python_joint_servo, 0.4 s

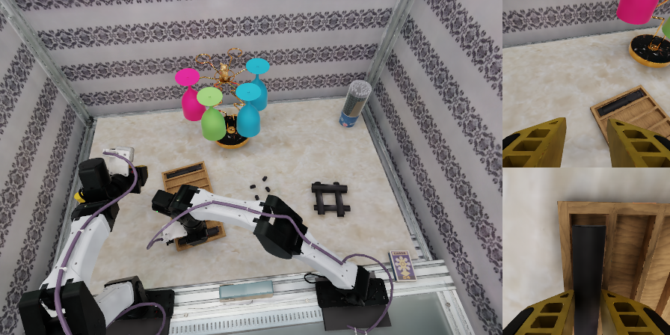R joints 66 142 124 -70 -2 -40, 191 144 32, -2 5 -100, 96 27 0, 19. L joints 11 65 38 -6 16 10, 355 311 186, 84 -15 -52, -17 -99 0, 33. Camera -127 -14 933, 53 -2 -85, -5 -100 0
right.servo_j([1.151, 2.478, 2.172, -1.227, -0.038, -0.704])
right.gripper.move(0.019)
left.servo_j([0.191, 1.132, 0.668, -0.098, 0.284, 0.166])
left.gripper.move(0.033)

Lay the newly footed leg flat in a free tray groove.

right.servo_j([1.149, 2.475, 2.167, -1.226, -0.039, -0.706])
right.gripper.move(0.034)
left.gripper.move(0.034)
